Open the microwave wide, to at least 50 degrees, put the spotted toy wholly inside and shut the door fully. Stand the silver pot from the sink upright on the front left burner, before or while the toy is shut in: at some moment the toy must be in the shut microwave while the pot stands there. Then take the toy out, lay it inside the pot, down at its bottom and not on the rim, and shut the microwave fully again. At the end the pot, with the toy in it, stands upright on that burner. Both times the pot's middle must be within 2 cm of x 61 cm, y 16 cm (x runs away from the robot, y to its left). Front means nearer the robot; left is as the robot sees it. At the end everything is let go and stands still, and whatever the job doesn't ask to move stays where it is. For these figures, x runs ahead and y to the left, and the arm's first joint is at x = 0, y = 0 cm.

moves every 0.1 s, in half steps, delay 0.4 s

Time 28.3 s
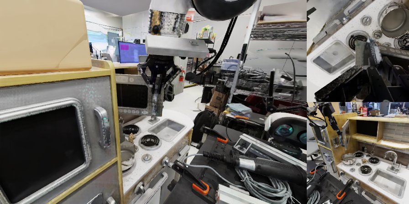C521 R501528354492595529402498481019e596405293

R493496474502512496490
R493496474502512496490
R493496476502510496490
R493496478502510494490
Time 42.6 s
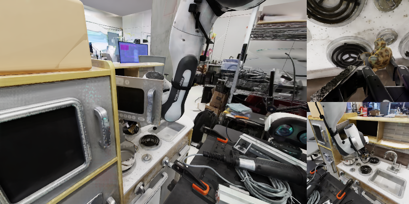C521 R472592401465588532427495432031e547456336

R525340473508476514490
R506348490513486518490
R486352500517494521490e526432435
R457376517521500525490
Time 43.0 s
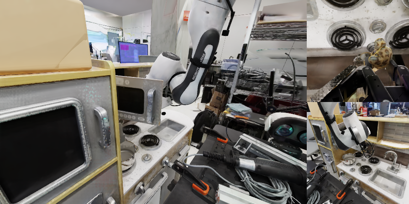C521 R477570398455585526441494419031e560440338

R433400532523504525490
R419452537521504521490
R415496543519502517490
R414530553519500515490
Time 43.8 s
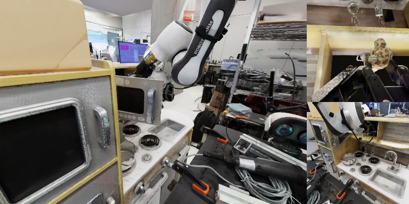C521 R467538403438569538446497416031e562429327

R441526538508496512490
R453518532506498510490
R459516527504498508490
R463516521504498506490
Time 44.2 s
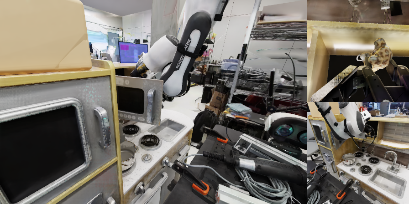C521 R460545408436565541445499416031e555437329

R465516519504498506490
R465516519502498506490e491538524
R465518517502498506490e493538526
R467518519502498506490
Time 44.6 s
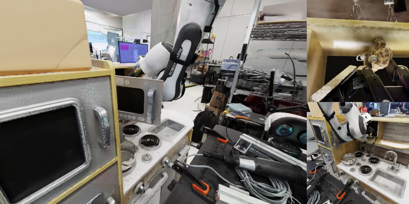C521 R456547411435563542446499416031e552443331

R475516517
R478516515
R482516511502498502537
R482516509502498502537
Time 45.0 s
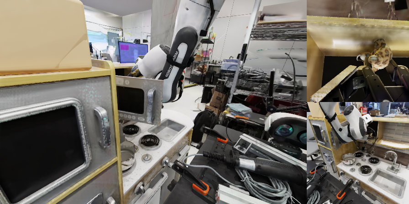C521 R453549412434562542446499416031e551445333

R484516509502498500537
R484514509502498502528
R484510509502500502518
R488504506502500502509
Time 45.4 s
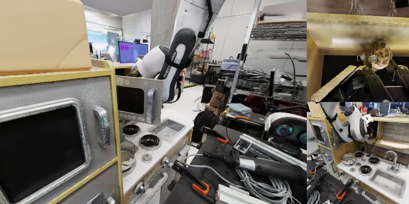C521 R452549413433561542446499416035e551447334

R492500504
R496496500
R500494498
R502496498
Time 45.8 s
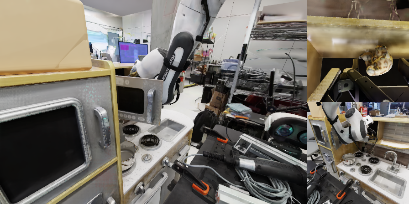C521 R451551414433561542446499416067e551449335

R502496496
R502498496
R504498496
R504500496
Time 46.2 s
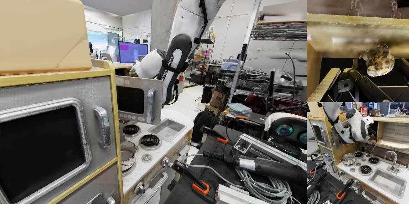C521 R450551414433561542446499416067e550450335

R504500498
R506500498
R506500498
R506500498
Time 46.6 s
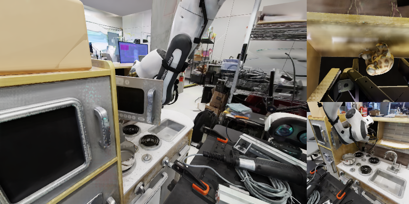C521 R450551414432560542446499416067e550450335

R504500498
hold
hold
hold
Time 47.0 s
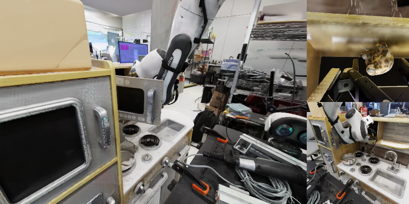C521 R450551414432560542446499416067e550450335

hold
hold
hold
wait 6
R533476481494500494500
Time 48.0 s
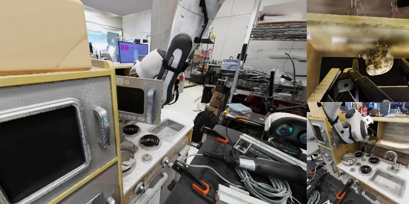C521 R450551414432560542446499416067e550449334

R569450462492498490500
R591438465482496487500
R607434474471496485500
R592448489476498487500
R581440473477512485500
R566438442479526483500e576402439
R550432394475536479500
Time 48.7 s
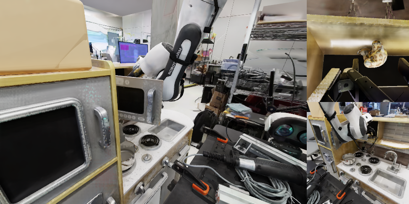C521 R456546410433564538448497415067e556442334

R550420368475542477500
R557412358477548477493
R569406364479550477493
R576406371479552479491
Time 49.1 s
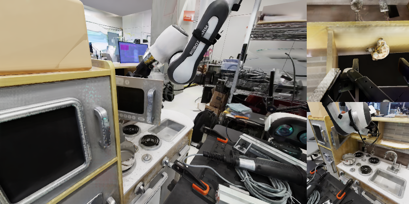C521 R468538408439572534442490419067e571429335

R576408375479552481500
R568420394481548485494
R559430406484542489500
R551440416486538490500
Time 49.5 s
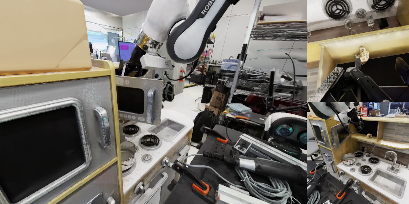C521 R472526387455582536426489434060e578415316

R536460445490528492500
R532462445490526492500
R532462441490528492500
R532458429490532490500
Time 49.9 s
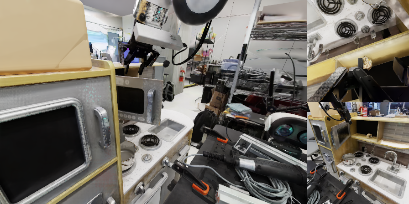C521 R480515370470588537412489453053e591407302

R522462445492526492500
R526464441494526492492
R530468437494530492492
R534470431492534492494
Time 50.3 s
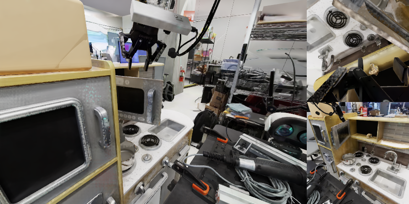C521 R486510360478591535407490466053e598405296

R536496429494534490500
R538520435496534490500
R536540445498532490500
R525560467498524492500
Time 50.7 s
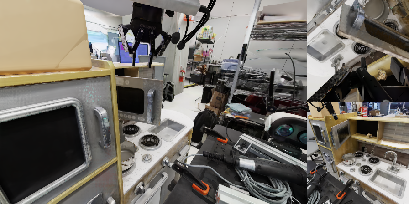C521 R490506350486593533403493479045e603404292

R514564488500518494500
R504564502500512496500
R492558510502508498500
R484548515
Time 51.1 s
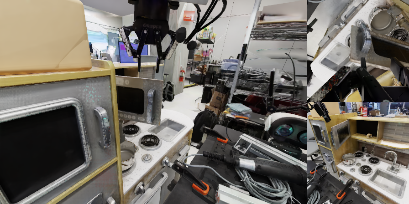C521 R496510339495595531400497494045e605404290

R481538519
R479530521
R477524523
R477520523
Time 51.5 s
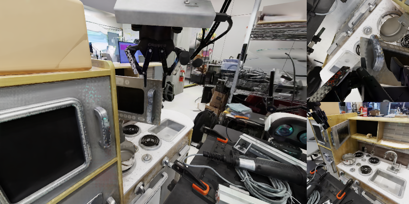C521 R500519337500595530400500500045e603404291

R477518523
R479518521
R479520521
R479514521502502504481
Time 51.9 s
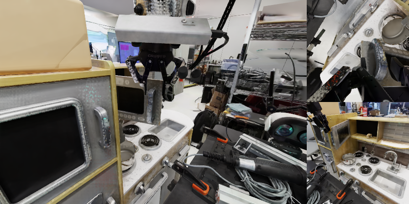C521 R500524337501595530400501500045e600405292

R479508519502502504481
R479502519504502504484
R481502519504502502494
R487502518
